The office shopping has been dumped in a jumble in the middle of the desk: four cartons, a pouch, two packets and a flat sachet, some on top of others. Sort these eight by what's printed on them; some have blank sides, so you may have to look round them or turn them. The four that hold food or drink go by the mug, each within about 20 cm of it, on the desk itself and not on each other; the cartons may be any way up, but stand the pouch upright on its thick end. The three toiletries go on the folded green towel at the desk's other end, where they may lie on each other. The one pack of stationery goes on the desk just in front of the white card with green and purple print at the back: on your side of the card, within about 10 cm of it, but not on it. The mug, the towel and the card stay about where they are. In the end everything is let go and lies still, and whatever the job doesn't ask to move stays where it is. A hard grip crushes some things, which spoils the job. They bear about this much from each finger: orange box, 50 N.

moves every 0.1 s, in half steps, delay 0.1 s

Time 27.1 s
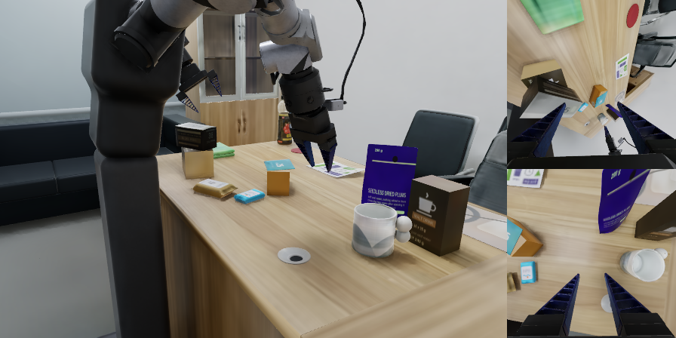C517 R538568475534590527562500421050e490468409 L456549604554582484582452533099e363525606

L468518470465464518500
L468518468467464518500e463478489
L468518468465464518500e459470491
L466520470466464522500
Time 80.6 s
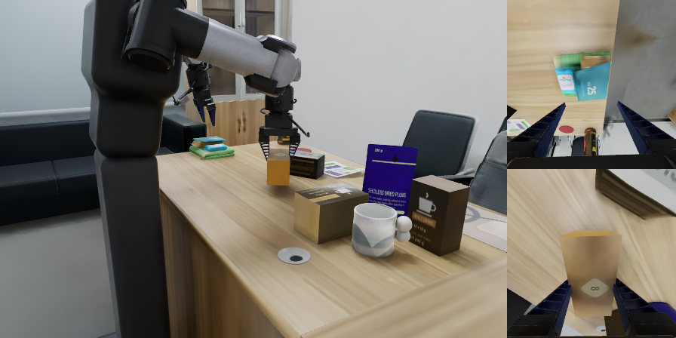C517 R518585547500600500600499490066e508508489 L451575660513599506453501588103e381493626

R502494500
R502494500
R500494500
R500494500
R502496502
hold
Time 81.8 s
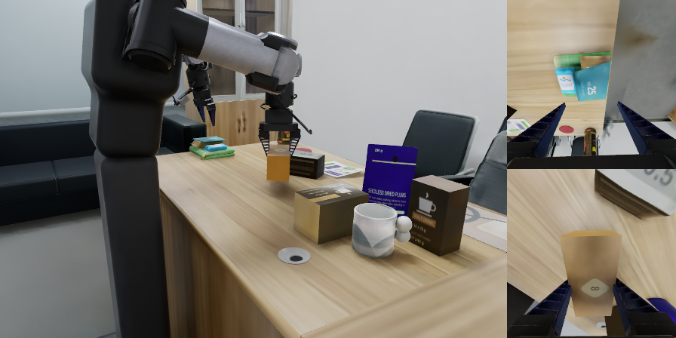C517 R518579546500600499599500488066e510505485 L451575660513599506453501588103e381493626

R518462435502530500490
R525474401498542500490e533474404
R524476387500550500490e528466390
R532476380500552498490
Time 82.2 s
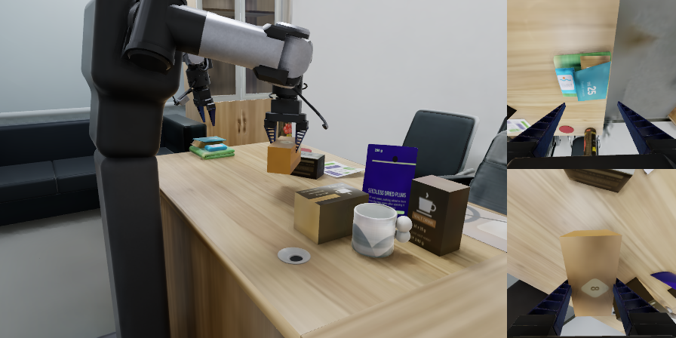C517 R523572528501600500591499458066e515500469 L451575660513599506453501588103e381493626

R528478382500550500490
R528478382500550500490
R528476380500548500490
R528476382500544500490e477454392
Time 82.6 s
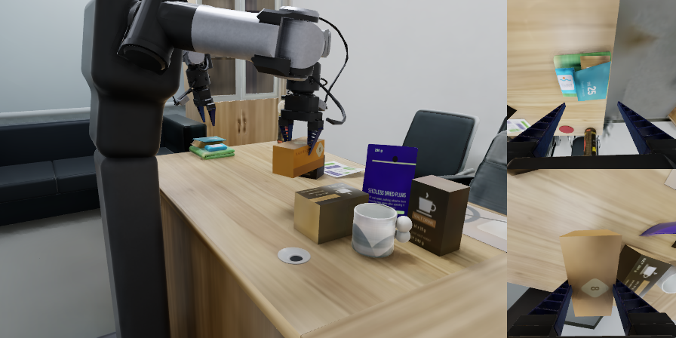C517 R530567503500600499569499428064e515494445 L451575660513599506453501588103e381493626

R528476382500542500490e469448400
R530476380500536500490
R528478380500532500490
R530476380500528500490
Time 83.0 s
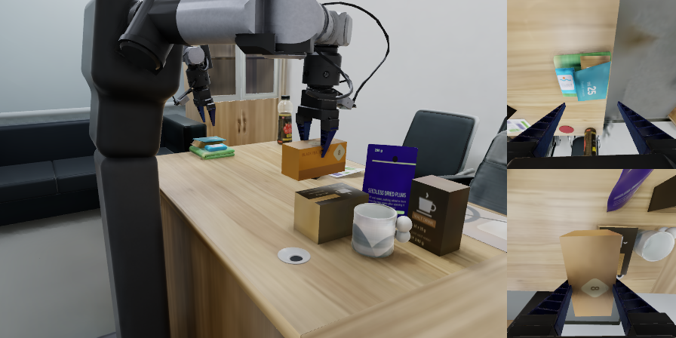C517 R536561478500600500547500412064e507484426 L451575660513599506453501588103e381493626

R530476380500526500490
R532476378500522500490
R531476376498518500490
R532476376498516500490
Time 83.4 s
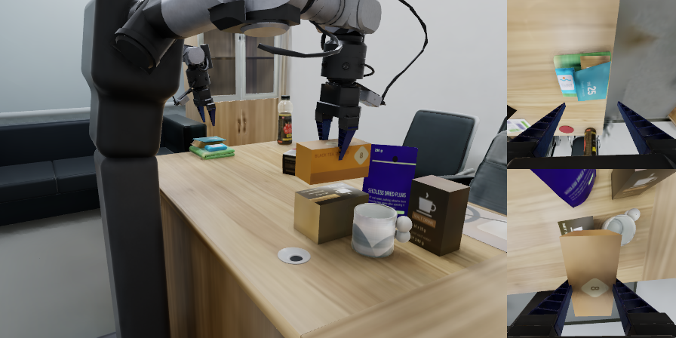C517 R542555453500600500534500406064e498475415 L451575660513599506453501588103e381493626

R532476378500512500490
R530476380500512500490
R528478380498514500490
R523488403498512500490
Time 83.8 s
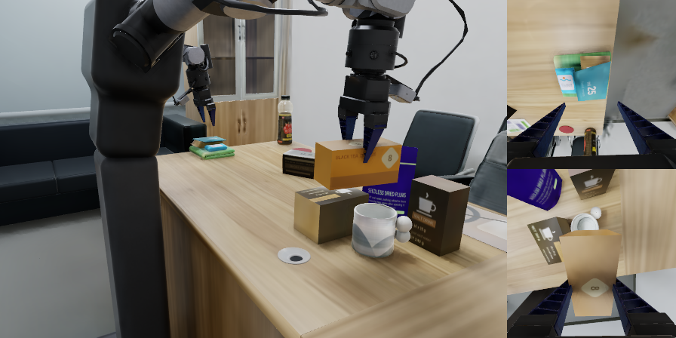C517 R549550429500600501527500404064e493469411 L451575660513599506453501588103e381493626

R517500425498510500490
R509538455
R504572472
R497606484
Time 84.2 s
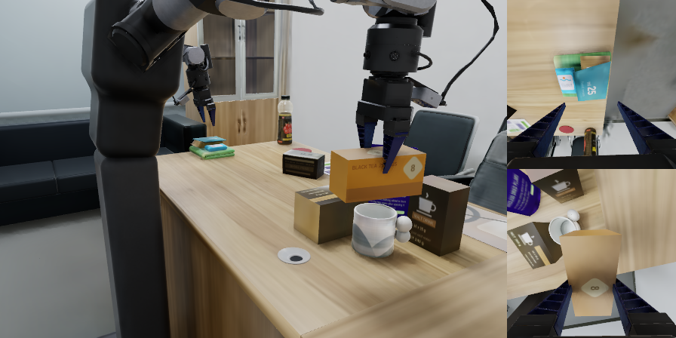C517 R552556419501600500523500403065e493472411 L451575660513599506453501588103e381493626

R497622484
R493630487
R495628490e516582507
R497608492e511578509
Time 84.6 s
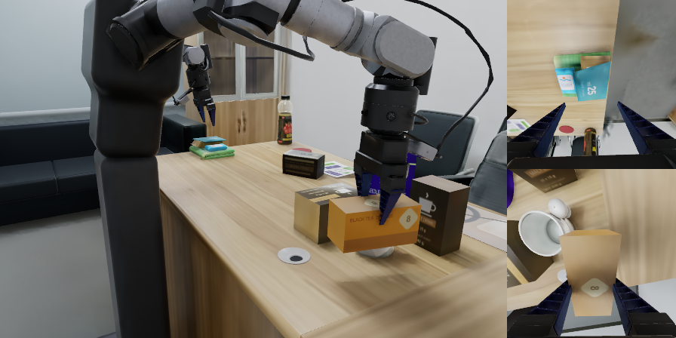C517 R552582417501600499524499403065e496483412 L451575660513599506453501588103e381493626

R496588496
R500554496
R496534496
R498516494
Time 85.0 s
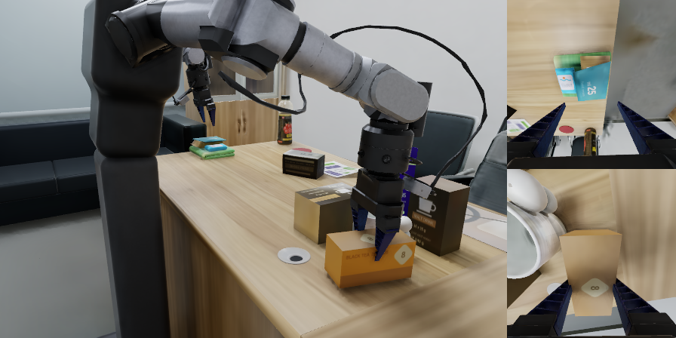C517 R552594417500600500523500403065e498493413 L451575660513599506453501588103e381493626

R498508496
R498504496
R498502496
R498502496
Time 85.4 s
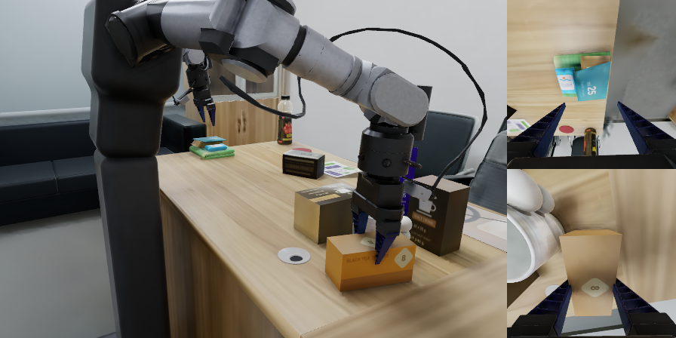C517 R552595417500600500523500403065e498493414 L451575660513599506453501588103e381493626

R498502496
R498502496
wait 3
R500500500500502500515
R500500500500502500515
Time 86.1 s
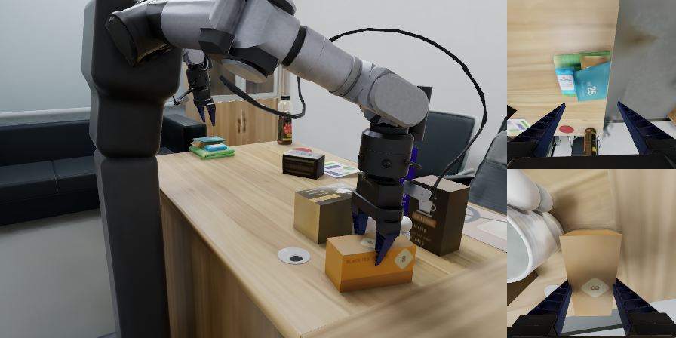C517 R552595417500600500523500403067e498493414 L451575660513599506453501588103e381493626

R500500500500500500511
hold
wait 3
R500478502
R500454502
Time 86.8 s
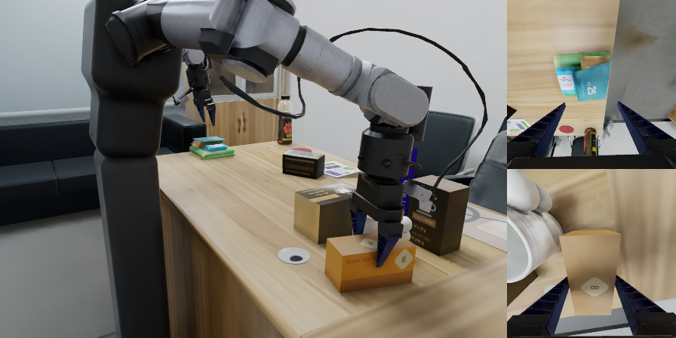C517 R551594417500600500523500403078e498491413 L451575660513599506453501588103e381493626

R500422500500500500525
R502402502500500500525
R506416502500500498514
R504440504
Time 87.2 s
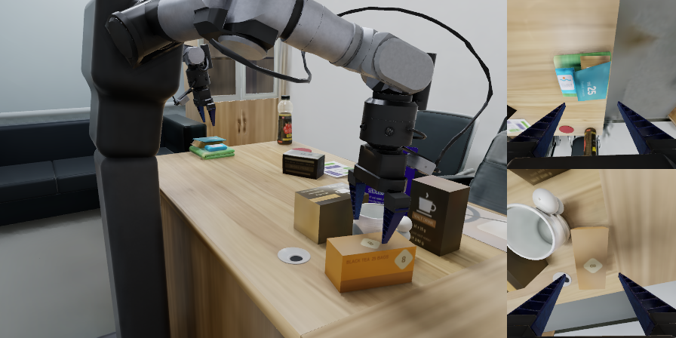C517 R552576416500600499522499402103e496483411 L451575660513599506453501588103e381493626

R498470504
R502488502
R500498502
hold
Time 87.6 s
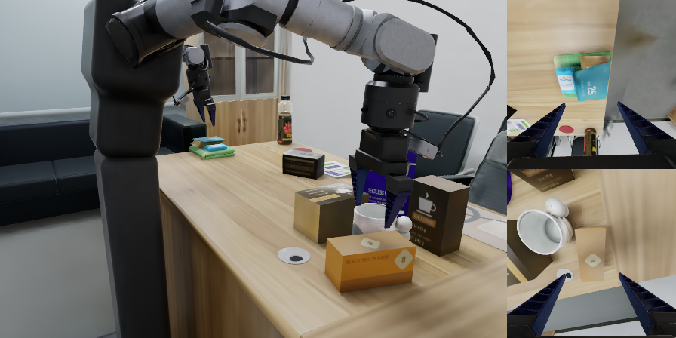C517 R552574416500600499522499403103e495480410 L451575660513599506453501588103e381493626

hold
hold
hold
hold
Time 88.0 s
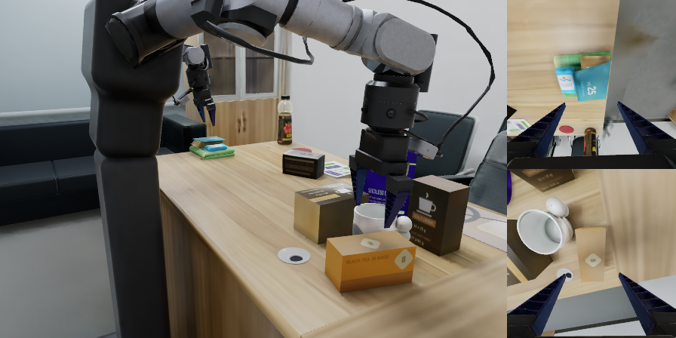C517 R551574417500600499522499403103e495480410 L451575660513599506453501588103e381493626

hold
hold
hold
hold
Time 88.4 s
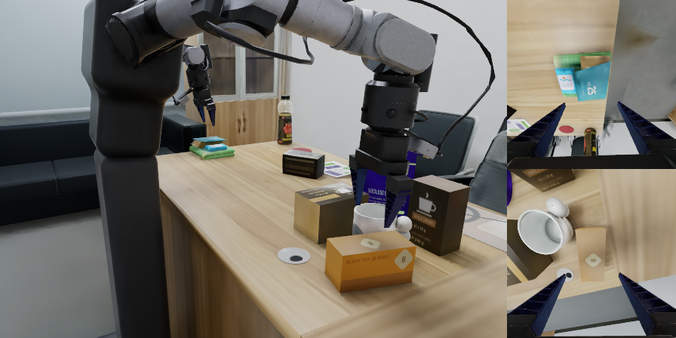C517 R551574417500600500522499403103e495480410 L451575660513599506453501588103e381493626

hold
hold
hold
hold
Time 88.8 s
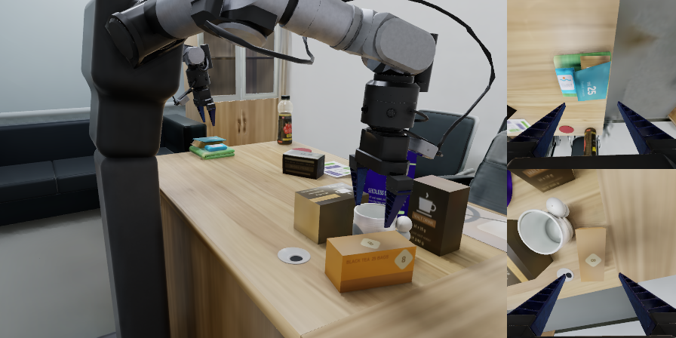C517 R551574417500600499522499403103e495480410 L451575660513599506453501588103e381493626

done
